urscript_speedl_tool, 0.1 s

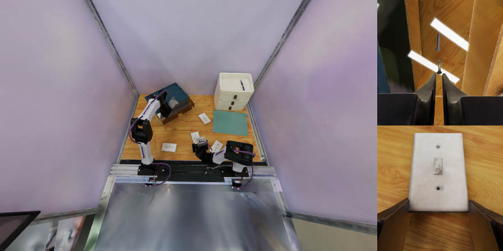R 73 929 369, -25 33 91, 96 -1 27, 69. L -182 827 573, 28 94 21, 60 0 -80, 5. Camera 954, 0 86 50, 100 0 0

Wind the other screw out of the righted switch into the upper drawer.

speedl(in_tool([0.000, 0.000, 0.000, 0.00, 0.00, 0.00]), a=5) # right
rq_move(88) # right
speedl(in_tool([-0.005, 0.001, -0.006, 0.00, 0.00, 0.00]), a=5) # left
rq_move(201) # left
